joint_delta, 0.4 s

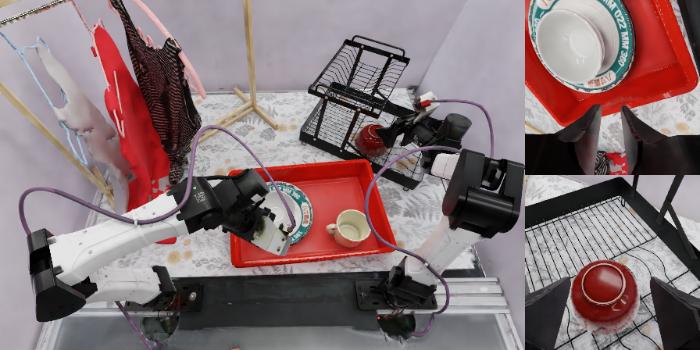R joints -22 106 53 38 -50 -11, 477 -356 138, 86 49 -17, 50 -87 -1, 84. L joints -61 72 65 -58 7 58, 143 66 173, 11 -42 -90, -84 44 -31, 21. Camera -128 22 850, 52 2 -86, 0 -100 -3

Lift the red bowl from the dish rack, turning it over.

R505504485509509495501 L500500500500500500501
